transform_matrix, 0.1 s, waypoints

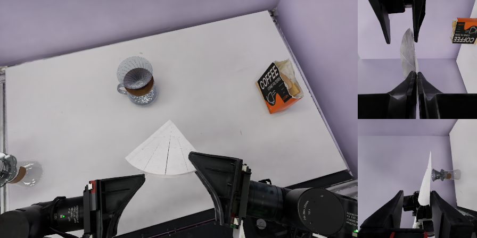R 184 -43 372, 46 89 -6, -3 -6 -100, 49. L 180 62 340, -10 -99 2, 0 -2 -100, 0. Camera 138 -3 781, 31 -8 -95, -25 -97 0
right matrix: 0.889 -0.030 0.457 0.184 -0.458 -0.056 0.887 -0.043 -0.001 -0.998 -0.063 0.372; gripper: 0.049
left matrix: -0.995 0.003 -0.102 0.180 0.102 -0.023 -0.995 0.062 -0.006 -1.000 0.023 0.340; gripper: 0.000

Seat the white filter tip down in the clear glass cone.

right matrix: 0.895 0.000 0.445 0.182 -0.445 0.003 0.895 -0.040 -0.001 -1.000 0.003 0.405; gripper: 0.050
left matrix: -0.994 0.010 -0.108 0.178 0.108 -0.029 -0.994 0.062 -0.013 -1.000 0.027 0.342
